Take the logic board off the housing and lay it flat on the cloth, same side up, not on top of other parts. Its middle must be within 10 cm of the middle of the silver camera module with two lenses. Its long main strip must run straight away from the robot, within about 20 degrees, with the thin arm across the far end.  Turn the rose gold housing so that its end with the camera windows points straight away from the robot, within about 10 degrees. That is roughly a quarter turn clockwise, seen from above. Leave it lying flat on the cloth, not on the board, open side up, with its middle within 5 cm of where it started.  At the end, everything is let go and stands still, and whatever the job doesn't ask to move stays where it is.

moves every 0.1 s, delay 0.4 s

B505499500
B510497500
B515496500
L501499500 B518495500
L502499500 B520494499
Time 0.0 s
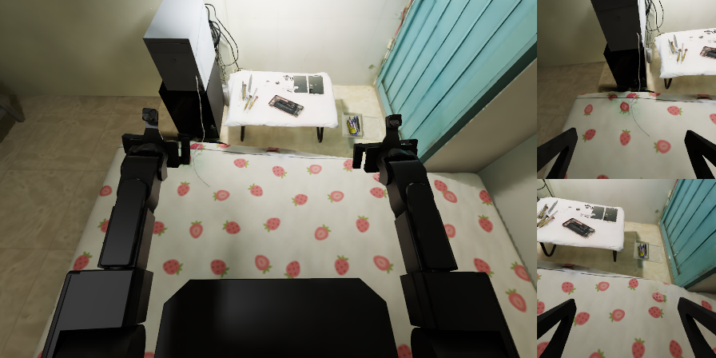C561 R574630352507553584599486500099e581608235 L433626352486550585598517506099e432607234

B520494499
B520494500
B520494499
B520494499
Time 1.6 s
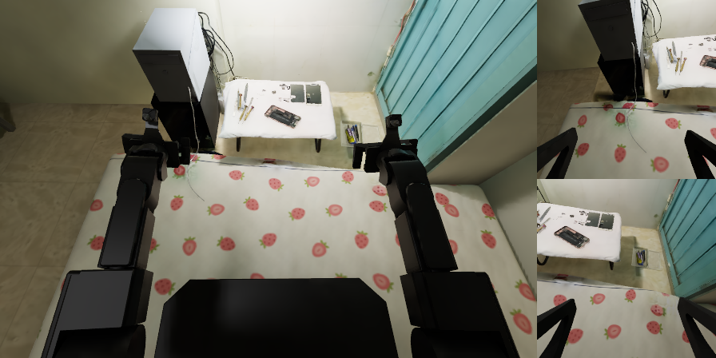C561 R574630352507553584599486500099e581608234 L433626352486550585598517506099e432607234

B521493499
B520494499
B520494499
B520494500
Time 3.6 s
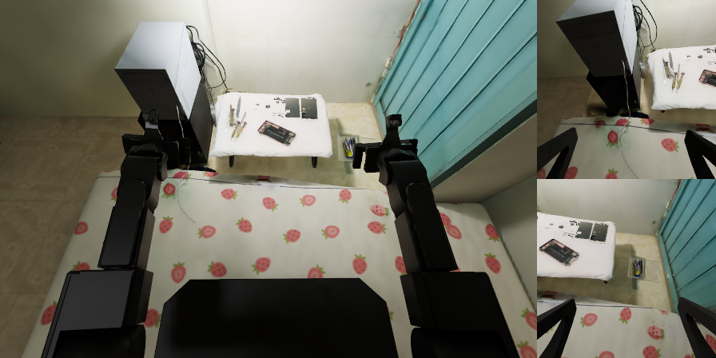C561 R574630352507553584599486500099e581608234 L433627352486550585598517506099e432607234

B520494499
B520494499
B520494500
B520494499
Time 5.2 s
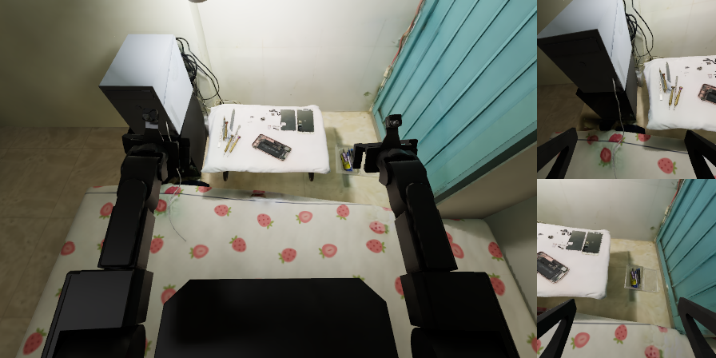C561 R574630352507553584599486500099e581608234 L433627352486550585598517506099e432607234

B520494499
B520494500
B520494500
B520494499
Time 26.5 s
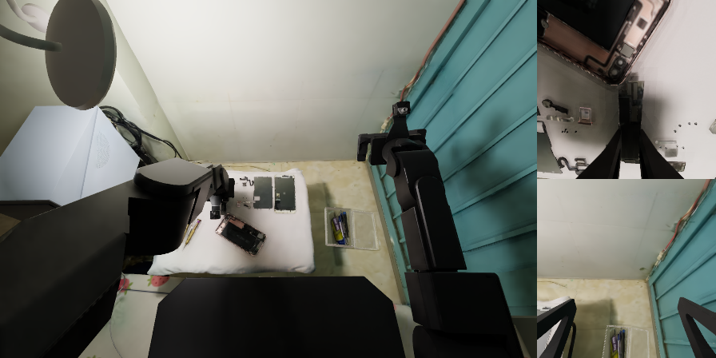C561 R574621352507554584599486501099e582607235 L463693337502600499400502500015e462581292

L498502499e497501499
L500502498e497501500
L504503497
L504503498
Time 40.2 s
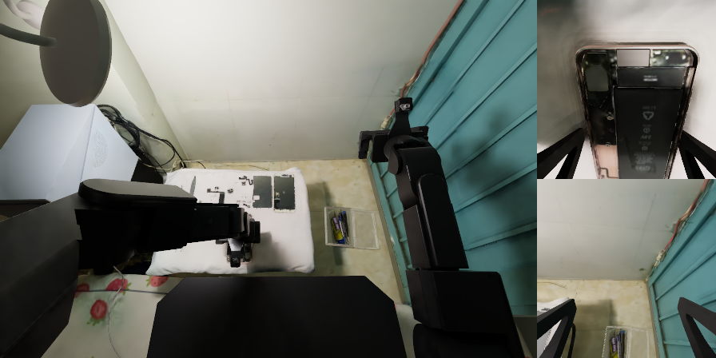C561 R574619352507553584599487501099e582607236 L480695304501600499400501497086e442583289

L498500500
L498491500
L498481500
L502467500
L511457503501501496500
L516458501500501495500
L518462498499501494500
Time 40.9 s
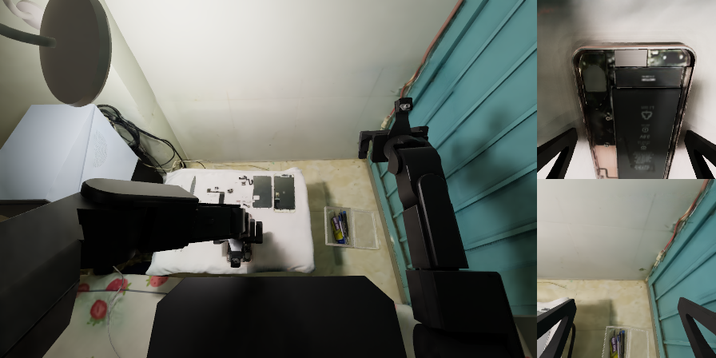C561 R574619352507553584599487501099e582607236 L478695304498600499400498497099e442582289

L516476497499501495500
L512487499500501496500
L509493499
L508493499
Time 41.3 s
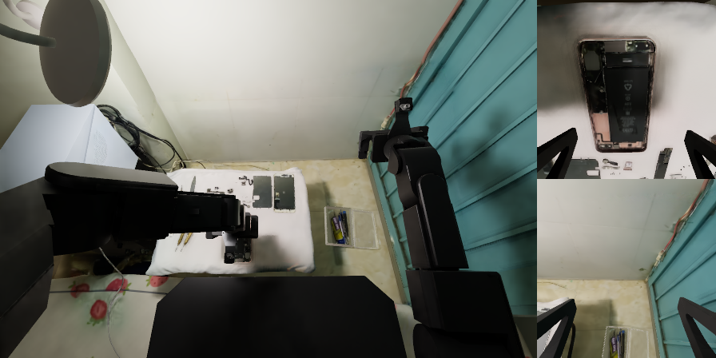C561 R574619352507553584599487501099e582607236 L476684305496600500400496497099e434577292

L509493499
L508494499
L506495500
L503496501
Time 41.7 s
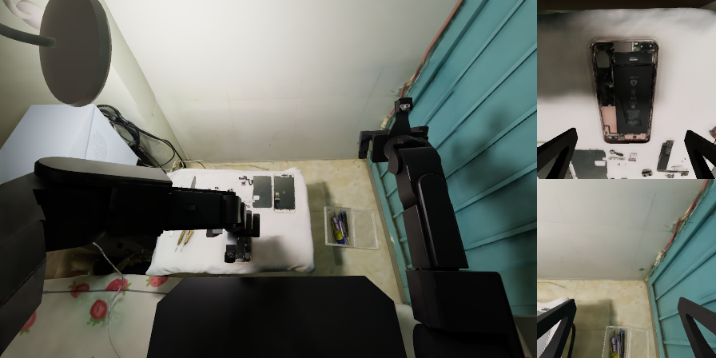C561 R574619352507553584599487501099e582607236 L478679305498600500400498498099e432575293

L502497501
L500498501
hold
hold
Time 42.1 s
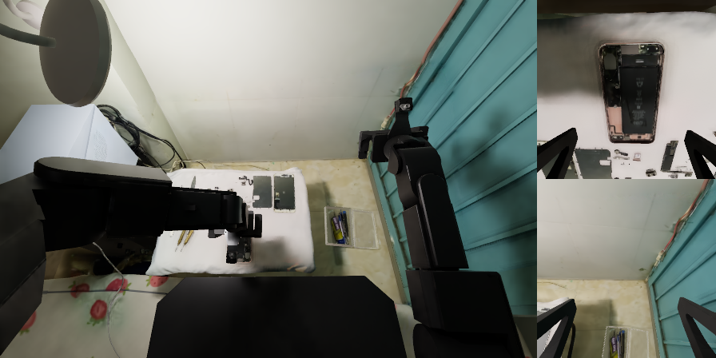C561 R574619352507553584599487501099e582607236 L479679304500600500400500499099e432575293

hold
hold
hold
hold
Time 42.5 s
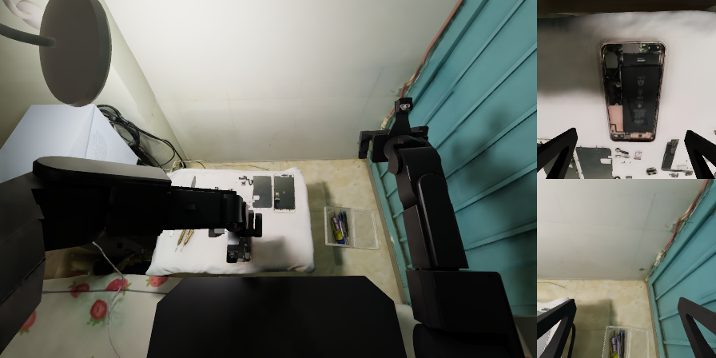C561 R574619352507553584599487501099e582607236 L480678304500600500400500498099e432574293

hold
hold
hold
hold
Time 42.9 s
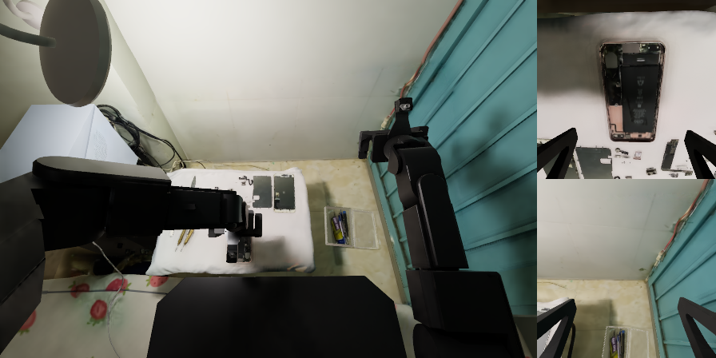C561 R574619352507553584599487501099e582607236 L480678304500600500400500498099e432574293

hold
hold
hold
hold
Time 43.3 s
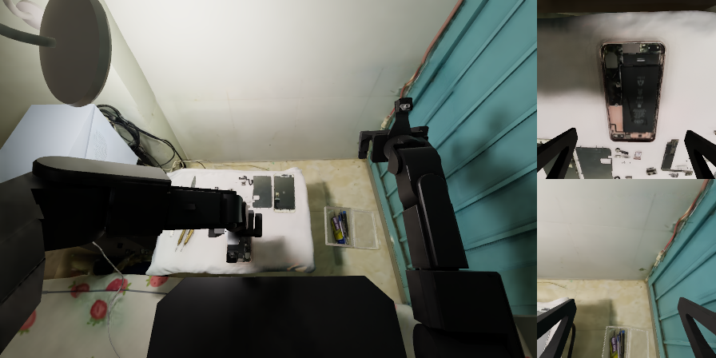C561 R574619352507553584599487501099e582607236 L480678304500600500400500498099e432574293

hold
hold
hold
hold
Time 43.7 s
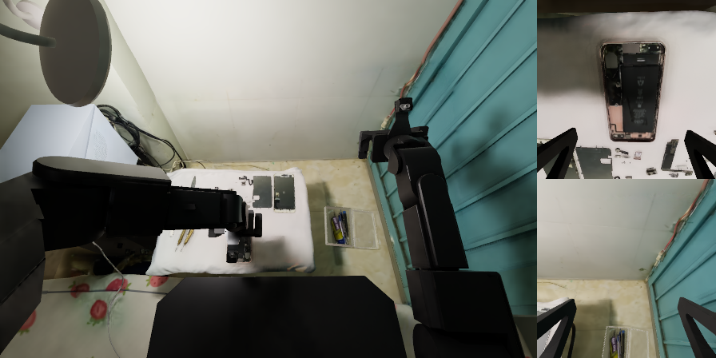C561 R574619352507553584599487501099e582607236 L480678304500600500400500498099e432574293

done
